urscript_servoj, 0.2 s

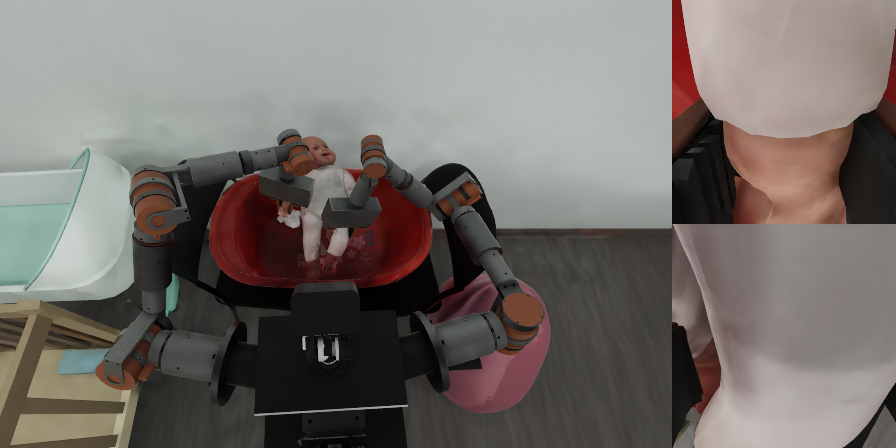R joints -14 86 52 -89 77 121 78, 330 -46 365, -10 29 -95, 14 -94 -30, 60. L joints -60 100 -144 75 20 87 -50, 411 113 396, -4 16 -99, -32 -94 -14, 26. Camera -140 -8 1303, 47 -3 -88, -6 -100 0
servoj([-0.2514, 1.5070, 0.9074, -1.5582, 1.3520, 2.1086, 1.3565]) # right
rq_move(43) # right
servoj([-1.0431, 1.7447, -2.5178, 1.3127, 0.3407, 1.5200, -0.8786]) # left
rq_move(162) # left

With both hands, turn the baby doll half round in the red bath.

servoj([-0.2172, 1.4587, 0.8601, -1.5252, 1.4239, 2.0810, 1.2366]) # right
rq_move(185) # right
servoj([-1.0523, 1.7452, -2.5259, 1.3216, 0.3123, 1.5190, -0.9813]) # left
rq_move(255) # left
